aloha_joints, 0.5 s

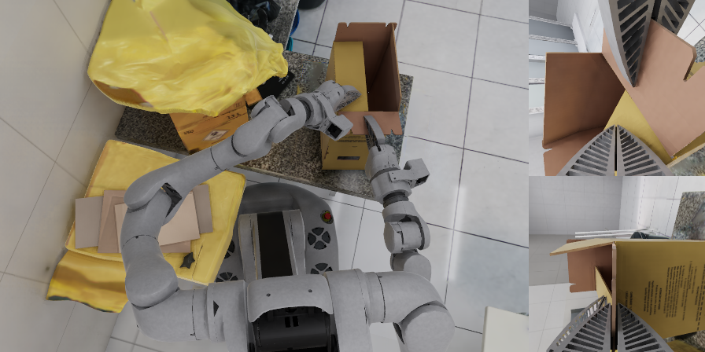R joints -133 -7 15 -159 109 1 -36, 457 -268 411, 97 4 -25, -25 3 -97, 4. L joints 33 21 62 -114 39 20 -58, 539 -248 414, 46 -70 -55, -31 46 -83, 0. Camera -46 30 1442, 34 -1 -94, -9 -100 -2
[0.584, 0.359, 1.085, -1.993, 0.688, 0.341, -1.013, 0.00, -2.313, -0.130, 0.254, -2.776, 1.901, 0.013, -0.629, 0.04]

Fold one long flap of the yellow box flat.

[0.565, 0.367, 1.121, -1.988, 0.679, 0.358, -0.990, 0.00, -2.313, -0.130, 0.254, -2.776, 1.901, 0.013, -0.629, 0.00]
